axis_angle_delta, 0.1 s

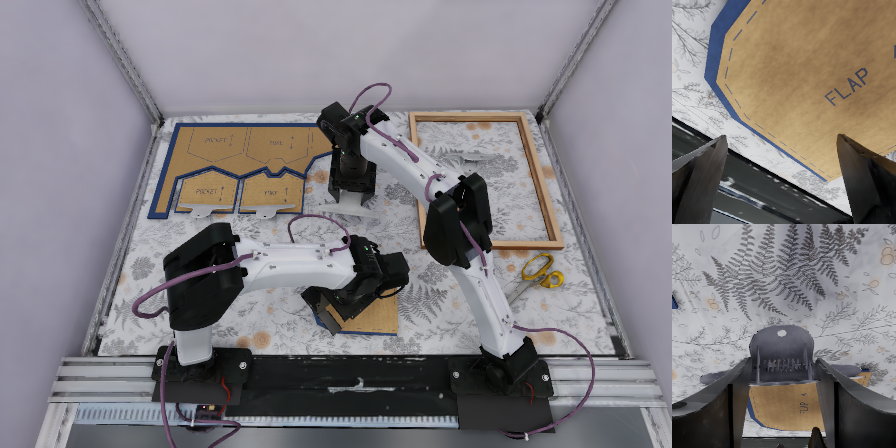R 375 6 93, 19 3 -98, -5 -100 -4, 50. L 116 3 44, 14 20 -97, 69 -72 -4, 86. Camera -126 1 855, 49 4 -87, 4 -100 -2

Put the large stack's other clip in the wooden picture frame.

right position: -0.1 -9.0 1.2; rotation: -0.85 0.27 0.46 3.4; gripper: 1.0
left position: 5.1 4.4 5.1; rotation: -0.12 -0.06 -0.99 8.3; gripper: 8.7
